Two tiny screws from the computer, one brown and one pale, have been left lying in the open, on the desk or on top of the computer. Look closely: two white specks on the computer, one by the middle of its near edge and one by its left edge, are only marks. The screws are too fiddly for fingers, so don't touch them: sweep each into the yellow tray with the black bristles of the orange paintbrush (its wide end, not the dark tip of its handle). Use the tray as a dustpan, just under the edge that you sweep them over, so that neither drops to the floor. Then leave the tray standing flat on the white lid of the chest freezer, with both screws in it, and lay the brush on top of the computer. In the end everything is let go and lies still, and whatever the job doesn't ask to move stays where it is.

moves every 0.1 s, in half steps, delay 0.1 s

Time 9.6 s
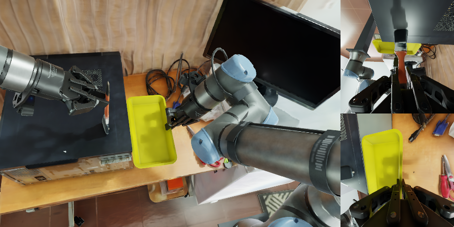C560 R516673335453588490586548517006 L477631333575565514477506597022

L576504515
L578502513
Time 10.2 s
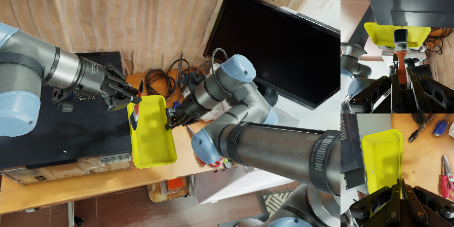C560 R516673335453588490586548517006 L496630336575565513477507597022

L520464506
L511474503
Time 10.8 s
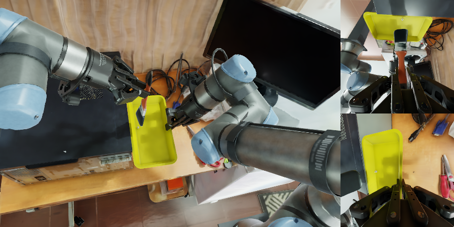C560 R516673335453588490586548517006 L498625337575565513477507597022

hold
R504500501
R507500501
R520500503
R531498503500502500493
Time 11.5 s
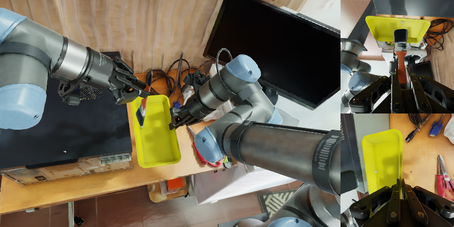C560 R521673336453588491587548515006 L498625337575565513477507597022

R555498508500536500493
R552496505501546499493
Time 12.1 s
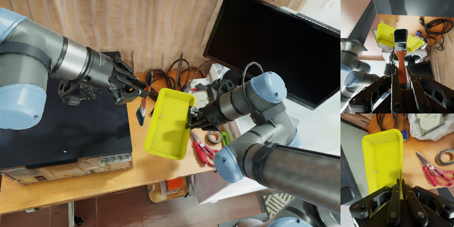C560 R534672337456589514584546472006 L498625337575565513477507597022

R520496500500566500493
R514498494500562497493
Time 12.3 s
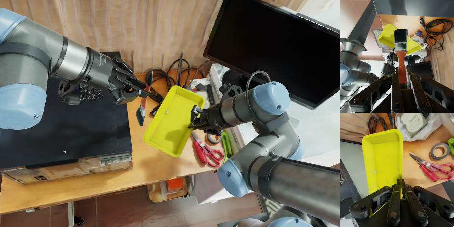C560 R537672337460589523577546455006 L498625337575565513477507597022

R504498487499558499493
R499500482500554500493
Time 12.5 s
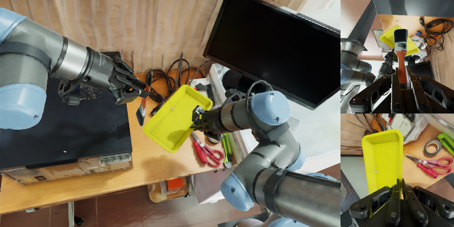C560 R538672336466589530567545441006 L498625337575565513477507597022

R490502476500550500493
R486504472500548500493
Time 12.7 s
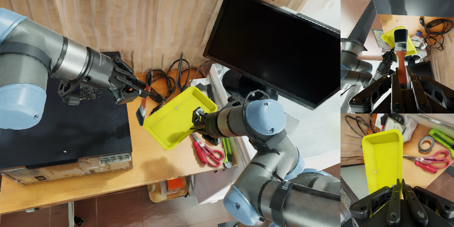C560 R537672334471589535557545431006 L498625337575565513477507597022

R482504470500546500493
R482504470500546500493
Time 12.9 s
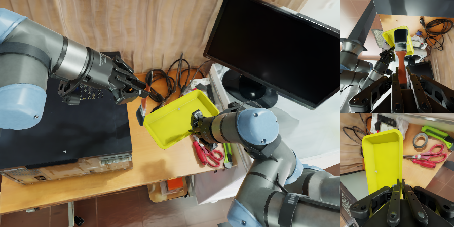C560 R536673332477589539546545423006 L498625337575565513477507597022

R480504472500544500493
R482504473500544500493
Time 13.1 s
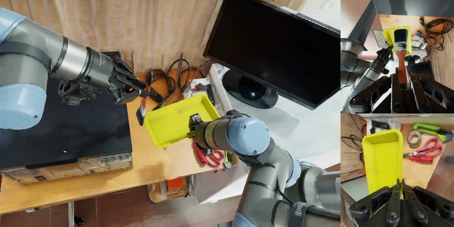C560 R534673329483590541535545417006 L498625337575565513477507597022

R478504474501546501493
R476502476501548501493
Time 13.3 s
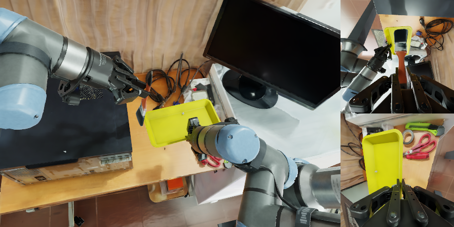C560 R533674327489589543523545413006 L498625337575565513477507597022

R473502476501550501493
R473502476500552500493
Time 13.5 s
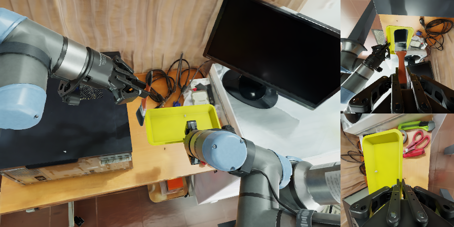C560 R531674324496589545509545411006 L498625337575565513477507597022

R472504477500556500493
R470506479500558500493
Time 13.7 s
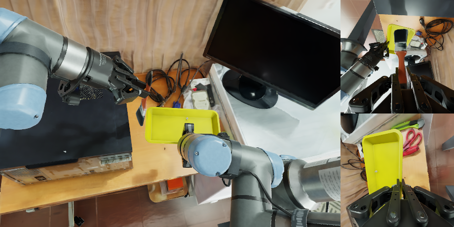C560 R529675322504589545493545411006 L498625337575565513477507597022

R469508480501562501493
R469510477500566500493
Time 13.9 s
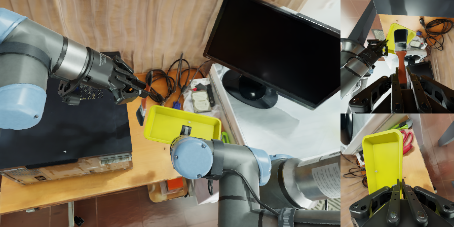C560 R526676321512589544476545414006 L498625337575565513477507597022

R469518469500568500493
R468526462500568500493
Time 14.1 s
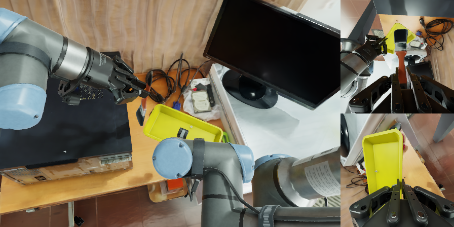C560 R523677318522589540458545421006 L498625337575565513477507597022

R471542445500568500493 L504500501500504500490
R471552433499568501493 L507500504500506500490
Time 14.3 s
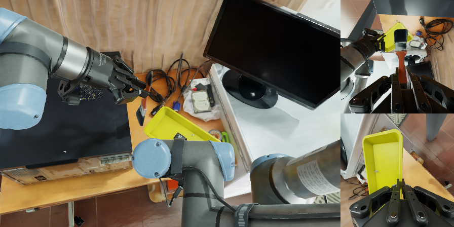C560 R521680314529589535442545432006 L498624337575565513477507597022

R475564415500566500493 L521500513500518500490
R477568408501562501493 L531500520500528500490
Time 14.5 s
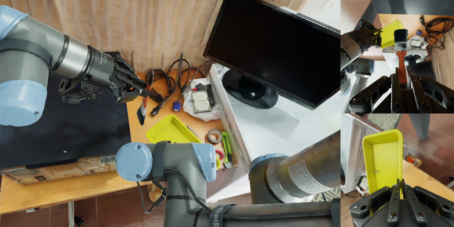C560 R518686307536589527429545446006 L500624338576565511481507598022

R487568398500554500493 L549500530501546499490
R492564395499546501493 L558500536501554499490
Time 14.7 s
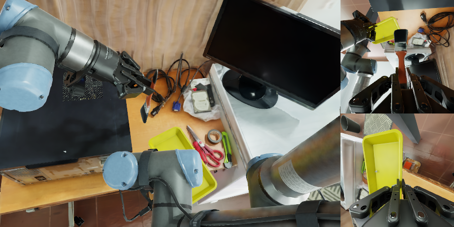C560 R517692298540589521420545460006 L503624340576565501493506600022

R502554388500534500493 L565504540501562499490
R510550384500526500493 L566508539501566499490
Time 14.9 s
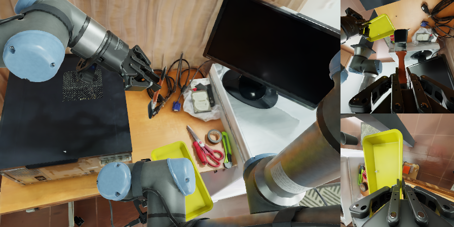C560 R517698288542589515416545470006 L509624344576564487512506599022

R512550393500516500493 L556524526500568497490
R514556403500514500493 L547538516499568499490
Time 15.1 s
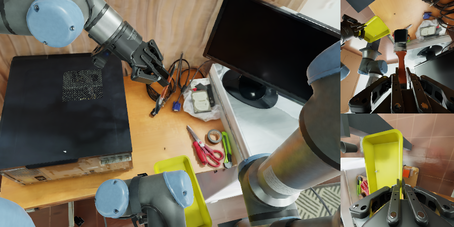C560 R518702278543589513414545475006 L515625347571564471533505594022

R512562429500508500493 L530564496500568500490
R509566446500506500493 L520578486500568500490
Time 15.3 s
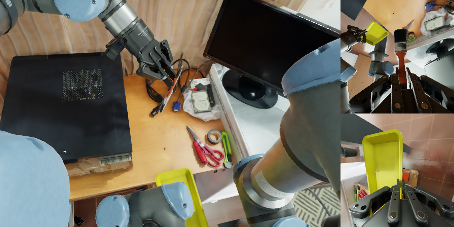C560 R519707271543589511413545478006 L518629347564564457552505585022

R503562477 L509592472500570500490
R500556492 L506598469499570499490
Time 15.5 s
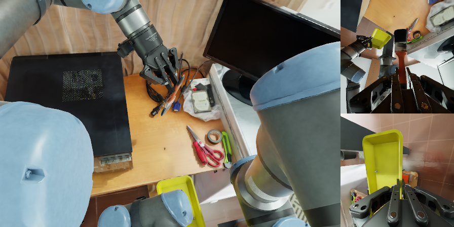C560 R520714268543590511413545478006 L519637345553564444569505572022

R497536508 L503598466500568500490
R498522513 L503594469500564500490
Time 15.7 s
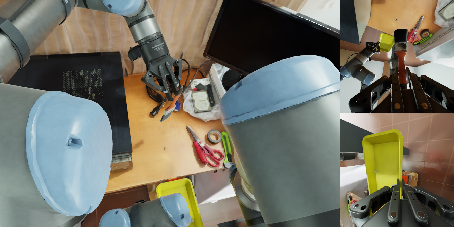C560 R519718268543589511413545478006 L519646342540564434584505555022

R497506514 L500576475499552501490
R494502511 L500564480497542500490
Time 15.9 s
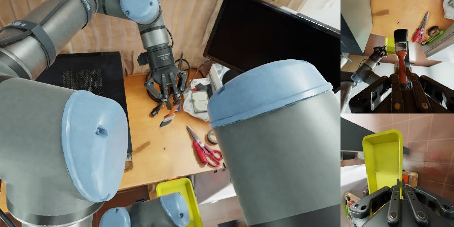C560 R520719270544589511413545478006 L519653339526564428592505538022

R494500508 L499540487497526500490
R497500506 L501526493500516500490
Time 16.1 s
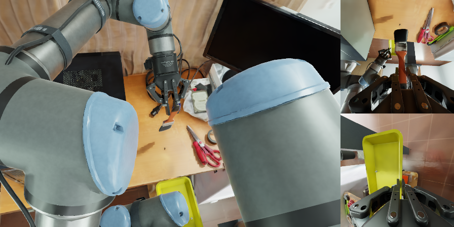C560 R519719270543589511413545478006 L519657338519563425596505529022

L501512496
L501508499
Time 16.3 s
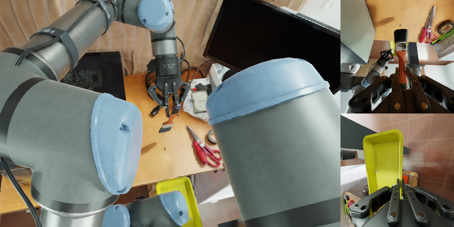C560 R519719270543589510413545478006 L519658338517564425596505527022

L501504499
hold
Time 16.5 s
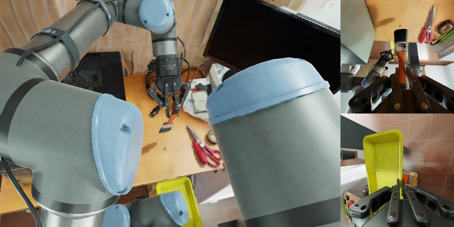C560 R519719270543589510413545478006 L519658338517564425596505527022

hold
L501504499
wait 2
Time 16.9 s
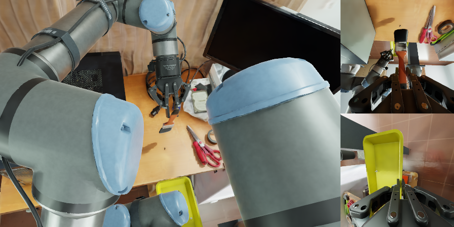C560 R519719270543589510413545478006 L519658338517564425596505527022

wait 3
L499510501
L499518504
L497546508
